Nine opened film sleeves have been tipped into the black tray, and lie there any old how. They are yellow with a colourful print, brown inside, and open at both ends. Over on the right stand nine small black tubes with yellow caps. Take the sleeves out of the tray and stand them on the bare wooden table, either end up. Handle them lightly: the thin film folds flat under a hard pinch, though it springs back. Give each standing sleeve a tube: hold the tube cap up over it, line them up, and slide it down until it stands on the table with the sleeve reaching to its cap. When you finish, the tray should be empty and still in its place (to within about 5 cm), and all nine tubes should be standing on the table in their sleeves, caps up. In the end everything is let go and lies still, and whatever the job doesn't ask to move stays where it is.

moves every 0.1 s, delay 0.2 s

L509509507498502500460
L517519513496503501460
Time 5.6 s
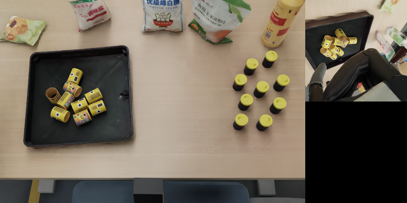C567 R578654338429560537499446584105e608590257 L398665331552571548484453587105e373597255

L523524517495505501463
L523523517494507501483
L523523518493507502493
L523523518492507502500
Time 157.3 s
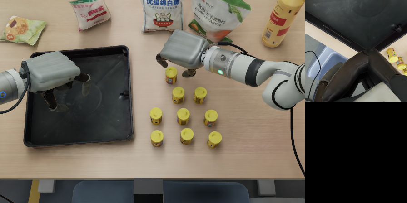C567 R505696356480597489411487544044e566602303 L445677325530590469572500569045e391572294

R517487499
R514489500
R512491500
R510492499
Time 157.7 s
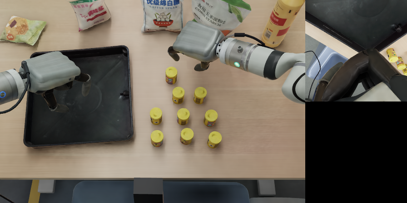C567 R512690357480597489411487544044e571595303 L445677325530590469572500569045e391572294

R509494499
R508494499
R508494499
R508494499
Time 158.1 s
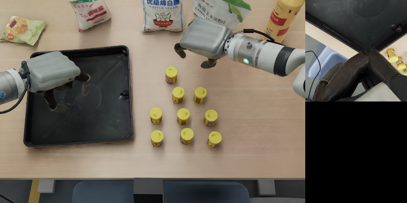C567 R515688356480597489411487544044e573592303 L445677325530590469572500569045e391572294

R508495500
R508495500
R505497499
R503499499
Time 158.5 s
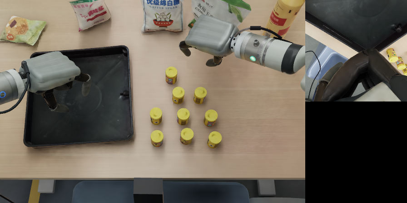C567 R518685356480597489411487544044e574590302 L445677325530590469572500569045e391572294

hold
hold
hold
hold
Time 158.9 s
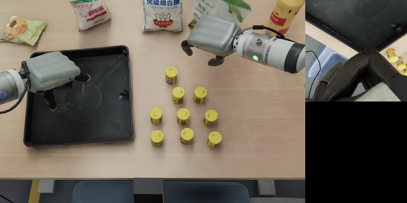C567 R519685356480597489411487544044e574590302 L445677325530590469572500569045e391572294

hold
hold
hold
hold
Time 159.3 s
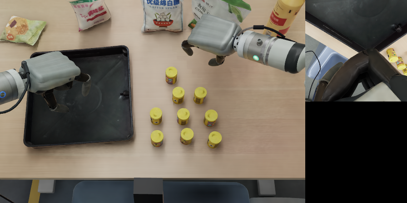C567 R519685356480597489411487544044e574590302 L445677325530590469572500569045e391572294

hold
hold
hold
hold
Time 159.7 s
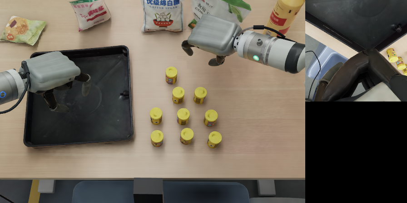C567 R519685356480597489411487544044e574590302 L445677325530590469572500569045e391572294

hold
hold
hold
hold
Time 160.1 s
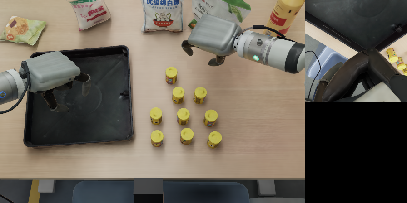C567 R519685356480597489411487544044e574590302 L445677325530590469572500569045e391572294

done
